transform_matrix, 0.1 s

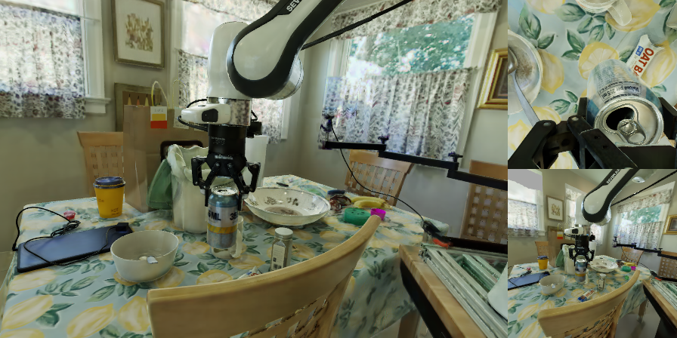R 563 -69 187, 1 -2 -100, -100 -2 -1, 66. Camera 424 453 384, 15 -97 -21, -98 -17 7
matrix: 0.023 -1.000 0.006 0.563 -1.000 -0.023 -0.016 -0.069 0.016 -0.006 -1.000 0.187; gripper: 0.066

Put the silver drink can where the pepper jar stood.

matrix: 0.006 -1.000 -0.005 0.515 -1.000 -0.006 0.000 -0.146 0.000 0.005 -1.000 0.212
